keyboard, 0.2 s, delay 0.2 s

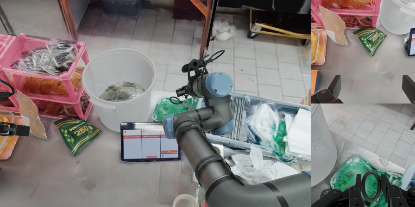R 120 910 729, -24 79 57, 92 0 39, 30. L -405 708 419, 7 89 45, 99 -2 -12, 88. Camera 1121, 0 81 59, 100 0 0

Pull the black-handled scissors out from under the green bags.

R> a3 s12 x19
